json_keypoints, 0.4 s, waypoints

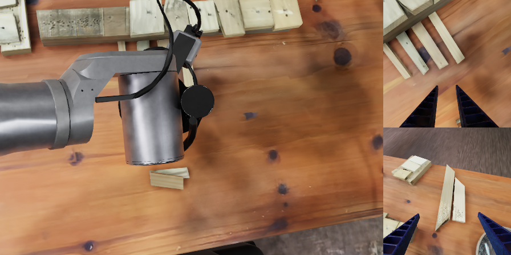R 533 -321 189, 76 21 -61, 27 -96 1, 103. L 330 49 53, 20 -23 -95, -55 -83 8, 33. Camera 186 162 844, 12 -18 -98, -15 -97 16
{"right": {"points": [440.8, -345.9, 261.8, 515.8, -261.3, 188.2, 549.2, -380.0, 189.2]}, "left": {"points": [305.1, 76.6, 167.0, 315.2, 27.2, 55.0, 344.1, 71.3, 50.6]}}

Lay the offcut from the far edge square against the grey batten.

{"left": {"points": [248.2, 109.3, 162.4, 239.9, 51.9, 54.0, 285.6, 79.7, 49.1]}}
